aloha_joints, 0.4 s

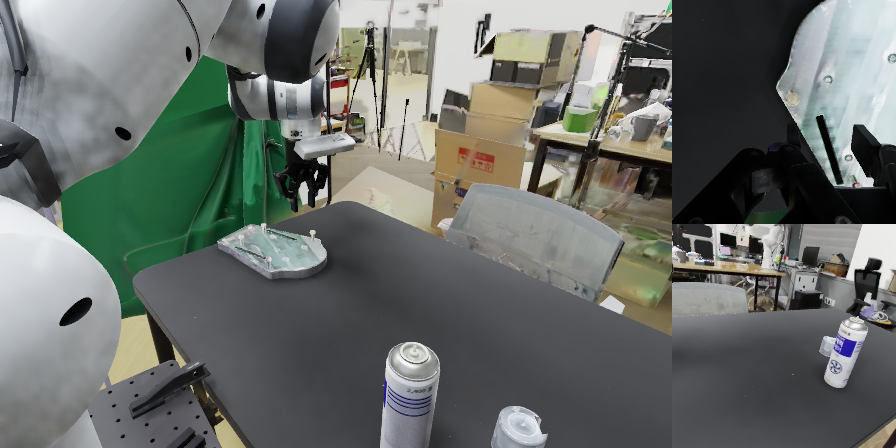R joints 26 54 25 -74 -22 122 -37, 542 513 121, 0 1 -100, -100 1 0, 44. Camera 79 -248 506, 53 72 -44, 81 -59 0
[0.449, 0.939, 0.441, -1.283, -0.385, 2.130, -0.641, 0.50]

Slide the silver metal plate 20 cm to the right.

[0.463, 0.950, 0.430, -1.258, -0.390, 2.117, -0.650, 0.51]
